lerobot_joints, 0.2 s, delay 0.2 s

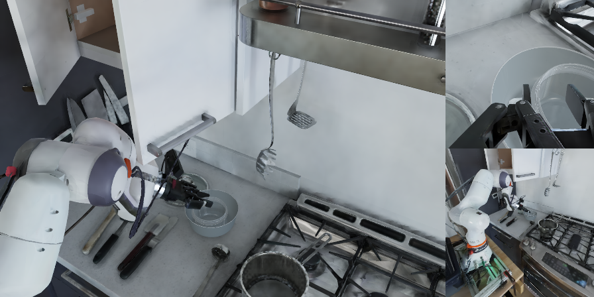R joints 21 45 6 -97 -92 126 -55, 714 180 78, 68 -54 -50, -54 -83 15, 44. Camera -26 -519 1048, 61 52 -60, 65 -76 0
{"j1.pos": 21.5, "j2.pos": 44.6, "j3.pos": 5.9, "j4.pos": -97.4, "j5.pos": -92.2, "j6.pos": 125.9, "j7.pos": -55.0, "grip.pos": 50}

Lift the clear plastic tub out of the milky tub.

{"j1.pos": 21.4, "j2.pos": 46.3, "j3.pos": 5.4, "j4.pos": -95.8, "j5.pos": -94.3, "j6.pos": 127.7, "j7.pos": -52.6, "grip.pos": 1}
